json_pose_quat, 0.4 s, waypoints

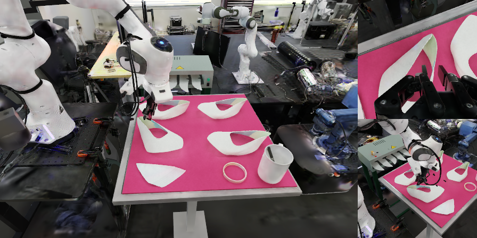R 429 -8 115, -20 22 -95, 37 92 14, 27. Camera 531 -680 632, 2 78 -63, 100 -4 0
{"arm": {"position": [0.429, -0.008, 0.115], "rotation": [0.122, -0.176, -0.972, -0.092], "gripper": 0.027}}

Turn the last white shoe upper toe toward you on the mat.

{"arm": {"position": [0.432, 0.002, 0.121], "rotation": [0.121, -0.186, -0.970, -0.103]}}
